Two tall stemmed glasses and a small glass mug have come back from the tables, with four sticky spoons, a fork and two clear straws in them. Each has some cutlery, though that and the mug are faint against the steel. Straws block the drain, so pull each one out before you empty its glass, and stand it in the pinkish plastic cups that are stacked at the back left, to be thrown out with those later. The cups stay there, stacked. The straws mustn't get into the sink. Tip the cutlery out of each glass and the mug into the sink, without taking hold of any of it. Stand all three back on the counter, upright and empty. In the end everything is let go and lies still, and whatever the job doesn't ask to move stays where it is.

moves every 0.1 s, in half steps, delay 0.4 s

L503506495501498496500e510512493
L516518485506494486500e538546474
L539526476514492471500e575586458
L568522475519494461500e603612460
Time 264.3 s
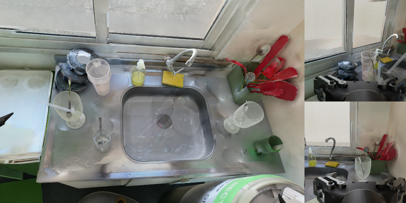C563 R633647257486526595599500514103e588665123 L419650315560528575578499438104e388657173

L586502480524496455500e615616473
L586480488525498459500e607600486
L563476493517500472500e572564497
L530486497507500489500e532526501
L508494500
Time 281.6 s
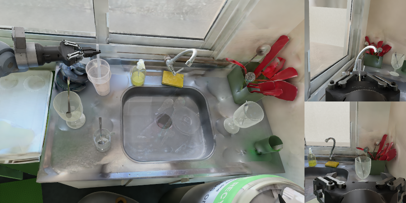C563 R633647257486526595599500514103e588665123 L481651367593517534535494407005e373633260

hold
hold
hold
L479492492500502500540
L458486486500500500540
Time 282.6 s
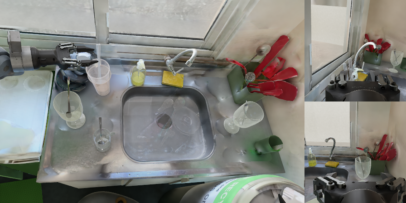C563 R633647257486526595599500514103e588665123 L476653365593518533535493406061e372634257

L489484499
hold
hold
hold
L480514489502502501500e497504489
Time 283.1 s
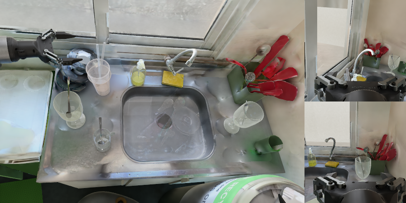C563 R633647257486526595599500514103e588665123 L467640362593517533535493407103e370635251

L437550458506506506500e488512453
L385600416508510514500e480524412
L359642372506516519500e482534386
L365656344501520518500e491538381
L393642348499520517500e498536398
L435594394497514511500e503524434
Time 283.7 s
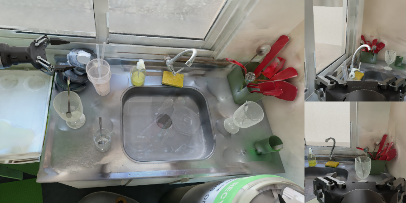C563 R633647257486526595599500514103e588665123 L459648355593520530531499405103e369636245

L477534459e503510474
L498504494
hold
hold
hold
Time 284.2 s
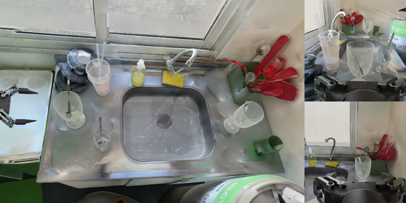C563 R633647257486526595599500514103e588665123 L433679322593533516516503401103e367644222

L521508502
L544514506
L559518501
L561520500
L563524502
L563522502
L561522502
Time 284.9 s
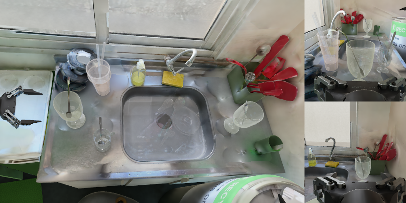C563 R633647257486526595599500514103e588665123 L438681323593533516516503401103e367644222

L560522505
L557522503
L549518502
L529512500
L512504498499500498463
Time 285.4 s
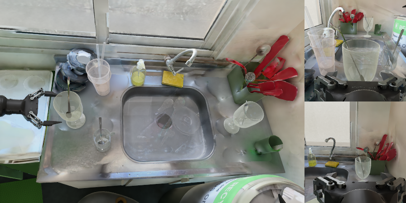C563 R633647257486526595599500514103e588665123 L453687325593533516516503401103e367642227

L502502499499498498463
L501502498500500500472
L499502498498500501482
L499502498498500501482
L499502498500500500482
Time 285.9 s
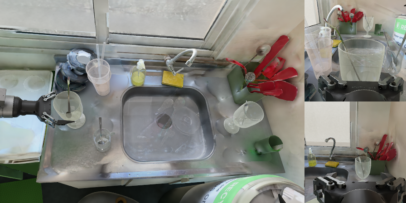C563 R633647257486526595599500514103e588665123 L461689326593533516516503401089e367641231

L499490498
L499476498
L500456500
L503438503
L504454505
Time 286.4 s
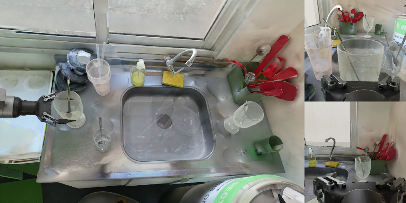C563 R633647257486526595599500514103e588665123 L461689326593533516516503401085e367641231

L503478503
L502492501
L502492501
L502492501
L501492502
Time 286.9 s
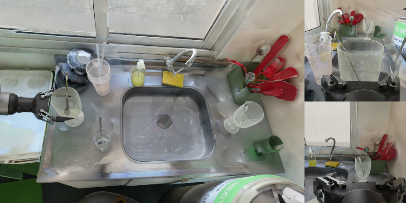C563 R633647257486526595599500514103e588665123 L461682326593533516516502401085e367642229

L501492504
L501494502
L501496502
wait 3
L509476503
L520454504502502501490
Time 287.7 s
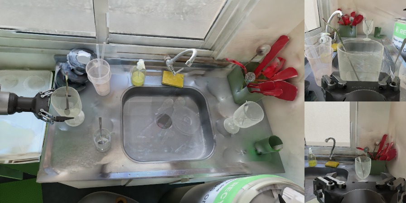C563 R633647257486526595599500514103e588665123 L461681326593533516516503401085e367642229

L528438504507504502490
L530438503507504502490
L535440504507504502490
L539444505507504502490
L545452505509506502490
L552458505511506503490
L559468507511506503490
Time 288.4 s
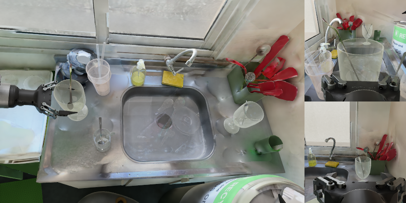C563 R633647257486526595599500514103e588665123 L467669327593533516514507401085e367642231

L562474506511508503490
L564486506512508505490
L565490507514508504490
L567498507513508502490
L567504507511508503490
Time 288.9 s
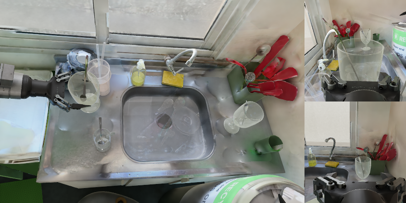C563 R633647257486526595599500514103e588665123 L480658329593534514509516402085e367640240

L564508506512508505490
L565506507514508504490
L565506507512508505490
L564508506512508505490
L566506509513506502490
